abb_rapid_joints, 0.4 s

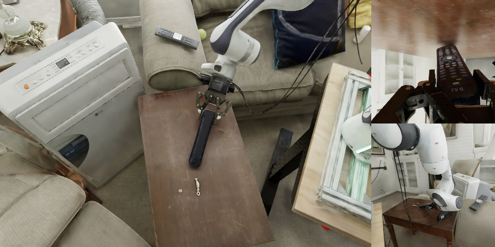R joints -49 68 36 -111 31 133 -146, 483 105 77, -7 90 -43, -100 -8 -1, 49. Camera 378 522 890, 19 -41 -89, -90 -43 0
MoveAbsJ [-49.2,67.7,35.7,-110.9,30.5,132.5,-145.9], vmax, fine, tool0;
g_MoveTo 49.3;

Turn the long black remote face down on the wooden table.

MoveAbsJ [-42.9,67.2,31.5,-110.6,27.4,143.0,-143.7], vmax, fine, tool0;
g_MoveTo 9.4;
